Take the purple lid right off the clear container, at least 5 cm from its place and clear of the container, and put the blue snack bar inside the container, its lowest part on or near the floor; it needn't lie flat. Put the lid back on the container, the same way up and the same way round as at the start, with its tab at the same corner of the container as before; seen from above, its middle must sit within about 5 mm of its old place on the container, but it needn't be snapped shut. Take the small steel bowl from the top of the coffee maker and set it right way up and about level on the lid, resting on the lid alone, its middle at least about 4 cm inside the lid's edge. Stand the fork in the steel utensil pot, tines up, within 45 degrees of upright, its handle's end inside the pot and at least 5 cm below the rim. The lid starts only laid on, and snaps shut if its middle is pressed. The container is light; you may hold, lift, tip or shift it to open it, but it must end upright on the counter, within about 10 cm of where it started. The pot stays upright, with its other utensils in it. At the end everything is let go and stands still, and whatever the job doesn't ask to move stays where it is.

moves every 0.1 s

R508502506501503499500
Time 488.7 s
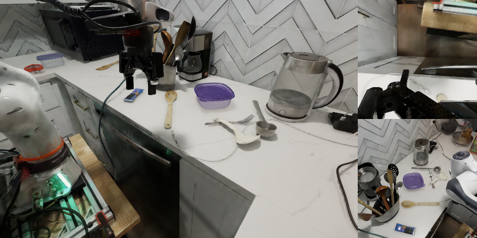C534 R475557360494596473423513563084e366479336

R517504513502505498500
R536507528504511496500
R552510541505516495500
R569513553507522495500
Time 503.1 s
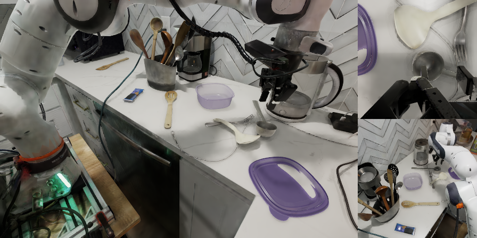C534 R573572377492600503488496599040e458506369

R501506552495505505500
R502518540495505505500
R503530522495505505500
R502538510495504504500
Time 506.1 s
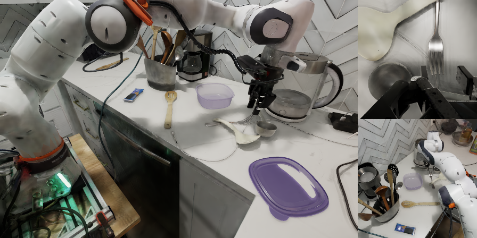C534 R571590391484599498494501600040e463517375

R498522499
R498518499
R498514500
R498513500501499497500
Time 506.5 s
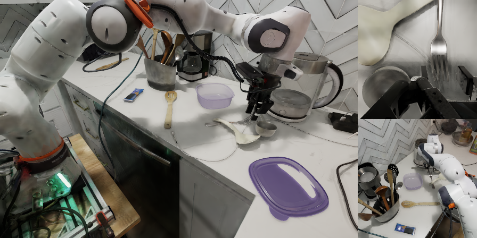C534 R571596390483599498495501600040e463517376

R498511500501499497500
R497511499
R496510500
R496508500
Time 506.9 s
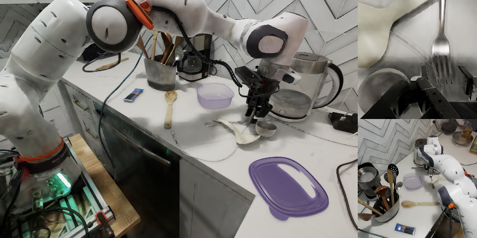C534 R571599390484599498495501600040e463517376

R496505500
R496502500
R496500500
R497499500
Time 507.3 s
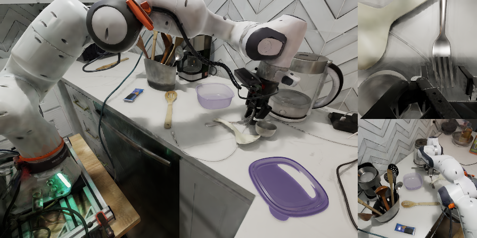C534 R571600390484599498495501600040e463517376

R496499500
R496499500
R494500500
R492503498
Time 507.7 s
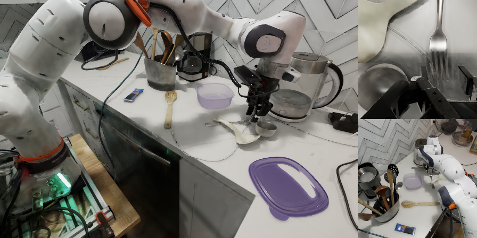C534 R572598391488599499494500600040e462515376

R491508496
R492511495
R495510495
R498506497
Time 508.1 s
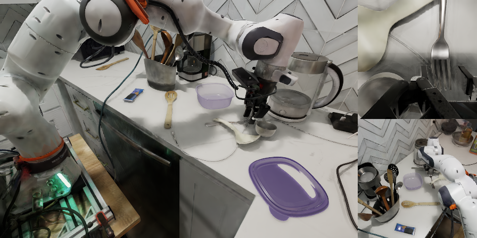C534 R570600391486599499494500600040e461513376

hold
R502498501
R503498501
R503498502
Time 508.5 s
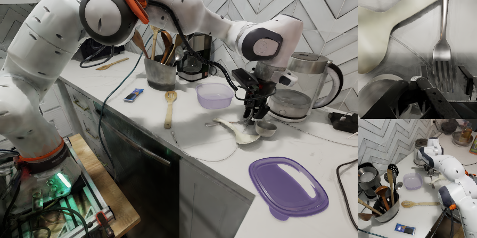C534 R570600390486599499494500600040e461513376

R503499501
R502499501
R502499501
R502500501
R502500501
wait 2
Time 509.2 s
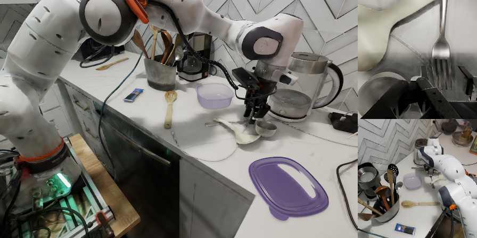C534 R570599390486599499494500600040e461513376

hold
R500502500
R500502500
R500502500500500501460
R500502499500500501460
R500501499500500501463
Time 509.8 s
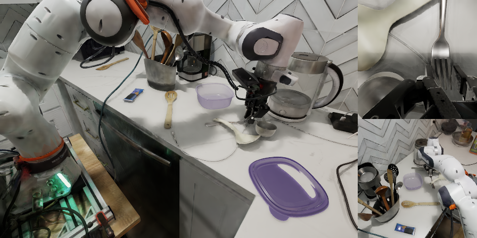C534 R570600391486599499494500600026e461514376

R500500499500500501473
R499500499500500501476
R499500500500500500476
R499499500500500500476
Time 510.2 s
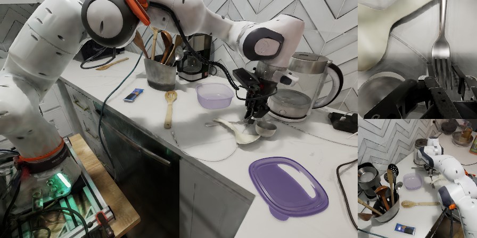C534 R570600390486599499494500600024e461514376

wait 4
R500499505500495500490
R500498509500491499490
R500497514500486498490
R500497518500482498490
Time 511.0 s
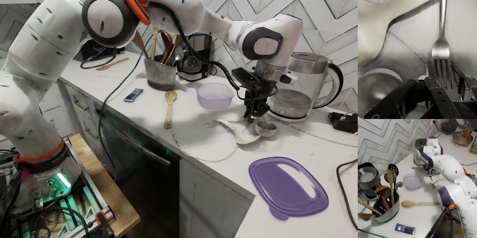C534 R570600393486599499486499599024e461514377

R501496520500480497490
R502495520500479496490
R505493519500479495490
R508492519500479494490
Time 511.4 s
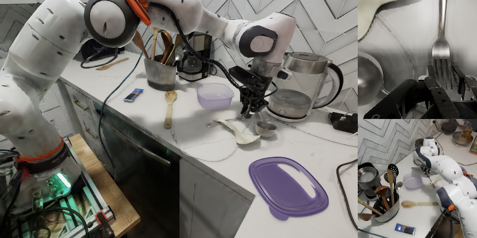C534 R570599399487599499467497594024e461514379

R510489521500479492490
R512486522501479491490
R515484525502481490490
R518482527503482489490
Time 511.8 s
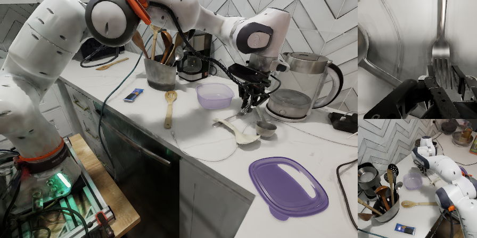C534 R573597406494600500450497587024e460514380

R522481528503485489490
R524481527503487489490
R523478523503491489490
R522476519504493489490
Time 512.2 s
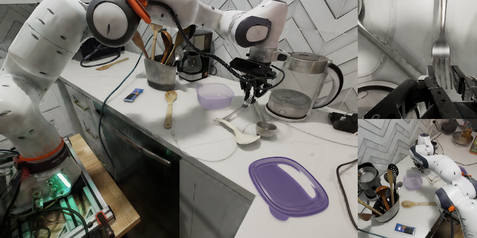C534 R577591413501600504441497581024e460514381

R517471512504495490490
R511466507504497490490
R504461504503498489490
R498457503503499488490
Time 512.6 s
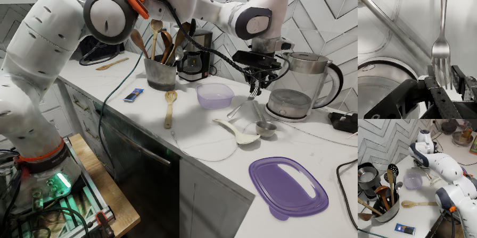C534 R583581416511599507439501579024e457511380

R482457507501500483490
R468457511498501478490
R449453515495502471490
R446464511495502477490
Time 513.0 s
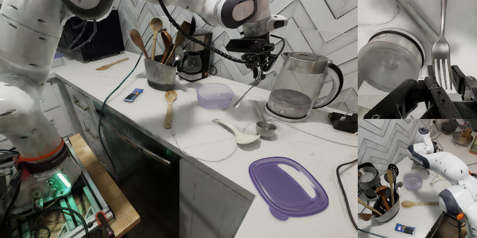C534 R583565422535593506442516580024e446497380

R428465510495503474490
R419470505496504472490
R434476504498502476490
R430471511501500478490
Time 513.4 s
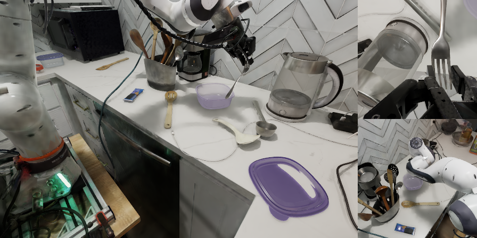C534 R570554425558581497454537581024e426483378

R442475509503498483490
R439465512504497479490
R449473511504496484490
R438463517505496480490
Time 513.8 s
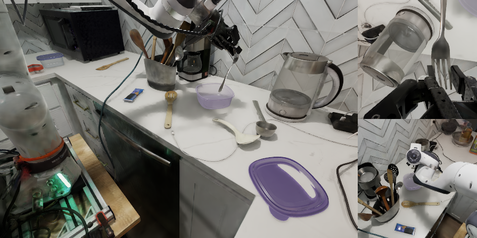C534 R560545427572570495462544581024e415477371

R428456522506495479490
R416447527508493476490
R406444527510491478490
R401444522510491479490
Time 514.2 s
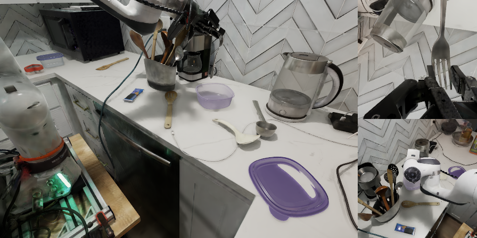C534 R541528436587549503470547583024e401473359

R398448519511490483490
R397453517512488485490
R396463522514485489490
R396472525515483491490
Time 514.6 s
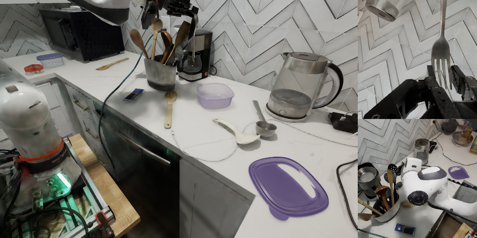C534 R516512445592534518468540586024e385473345

R397485534517480495490
R397496542518477498490
R401508549520474501490
R404516553521472503490
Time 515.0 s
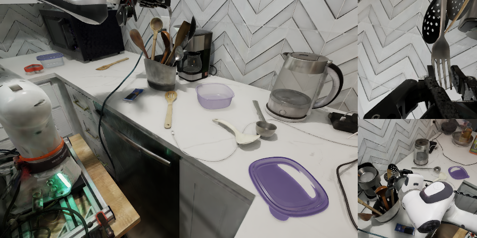C534 R490507458588525542453524585024e377477335

R414521551521472504490
R423523549519473505490
R442522547516476506490
R459521546513479506490
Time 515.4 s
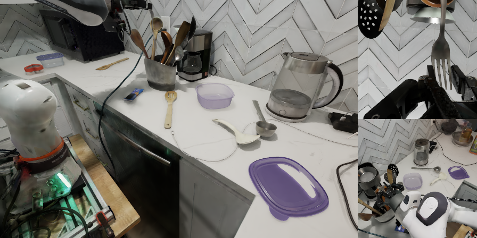C534 R472509473575514564434506575024e382477332

R482521544508484505490
R499518546504489503490
R507514540501493502490
R508511535499495501490
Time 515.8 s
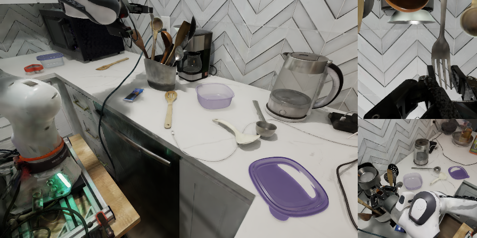C534 R472513482569512571429499570024e390475336

R502509525498495500490
R497508517498496500490
R493507510498496500490
R490507507498496500490
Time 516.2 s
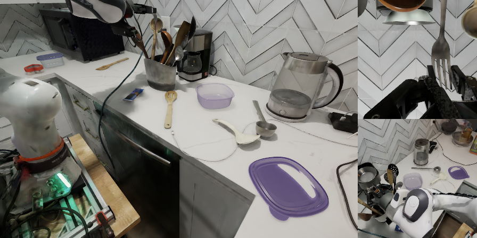C534 R475513486569513571428499570024e393474341

R490507505499496500490
R489507505499496500490
R491507504499496500490
R493507502498497501490
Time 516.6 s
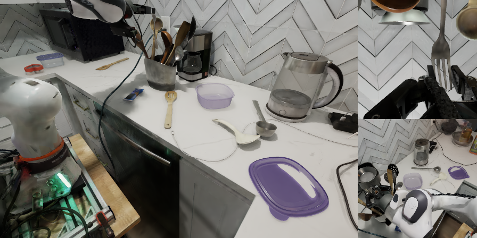C534 R473513488568512573427500568024e393473342

R496505500
R497504498
R499502498
R499500498
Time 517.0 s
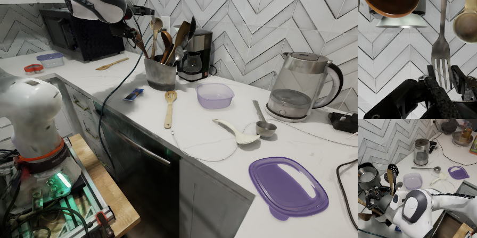C534 R472515488566514573426500567024e394473342

hold
R500499498
R500498498
R500498498
R500508498
R501518498501500500490
